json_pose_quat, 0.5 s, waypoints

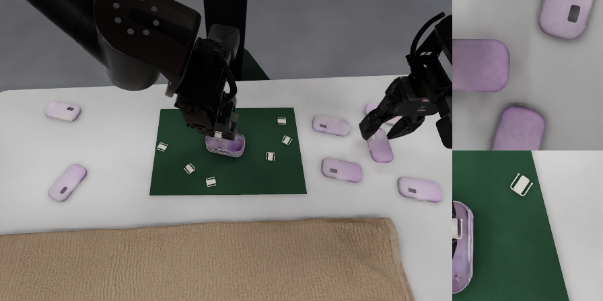R 403 -31 44, -24 7 -97, 28 96 0, 19. L 416 327 37, 0 0 -100, 0 -100 0, 47. Camera 715 -23 559, -47 1 -88, 4 100 -1
{"right": {"position": [0.403, -0.031, 0.044], "rotation": [0.122, -0.139, -0.983, -0.016], "gripper": 0.019}, "left": {"position": [0.416, 0.327, 0.037], "rotation": [0.001, 1.000, -0.001, -0.001], "gripper": 0.047}}

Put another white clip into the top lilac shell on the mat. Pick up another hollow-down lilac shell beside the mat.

{"right": {"rotation": [0.123, -0.140, -0.982, -0.017], "gripper": 0.032}, "left": {"gripper": 0.039}}
